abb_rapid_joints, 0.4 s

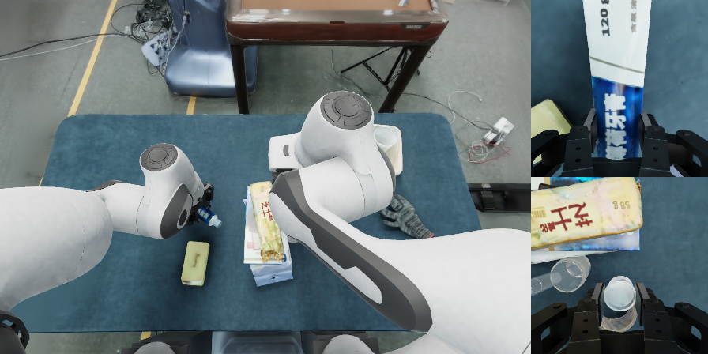R joints 37 -20 -24 -149 -6 137 -113, 418 -131 242, 8 9 -99, 100 -5 7, 27. L joints 1 6 -16 -151 -2 155 -112, 402 134 80, -4 -4 -100, 81 -59 -1, 33. Camera 164 -47 875, 40 -1 -92, -3 -100 0
T_ROB_R: MoveAbsJ [37.4,-20.0,-23.5,-149.4,-5.8,136.5,-113.4], vmax, fine, tool0;
T_ROB_R: g_MoveTo 26.8;
T_ROB_L: MoveAbsJ [1.3,5.6,-16.3,-151.4,-2.5,155.3,-111.8], vmax, fine, tool0;
T_ROB_L: g_MoveTo 33.1;

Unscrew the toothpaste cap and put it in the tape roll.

T_ROB_R: MoveAbsJ [35.0,-17.3,-25.6,-149.2,-7.7,136.0,-114.0], vmax, fine, tool0;
T_ROB_R: g_MoveTo 0.0;
T_ROB_L: MoveAbsJ [-2.4,12.6,-11.8,-151.5,9.7,163.5,-122.3], vmax, fine, tool0;
T_ROB_L: g_MoveTo 0.0;
